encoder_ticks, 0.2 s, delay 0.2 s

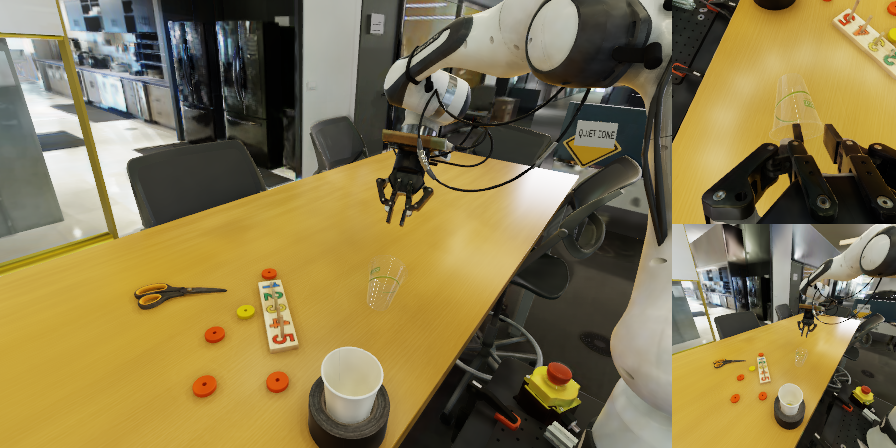R joints -23 22 -11 -96 24 89 30, 499 -196 169, -19 56 -81, 94 33 0, 28. Camera 112 459 516, 59 -68 -44, -74 -67 5
1789,2304,1924,952,2326,3061,2393,28

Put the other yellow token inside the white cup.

1794,2280,1924,913,2324,3090,2407,28
